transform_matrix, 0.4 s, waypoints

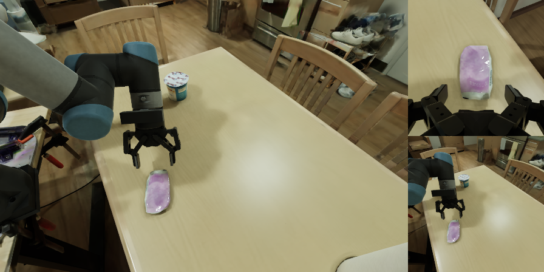R 379 -121 61, -24 -53 -81, -91 42 0, 85. Camera 355 -431 530, 31 55 -78, 87 -50 0
matrix: -0.337 -0.909 -0.244 0.379 -0.738 0.416 -0.531 -0.121 0.584 0.001 -0.812 0.061; gripper: 0.085

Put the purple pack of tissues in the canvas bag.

matrix: -0.336 -0.909 -0.247 0.368 -0.738 0.417 -0.530 -0.148 0.585 0.004 -0.811 0.022
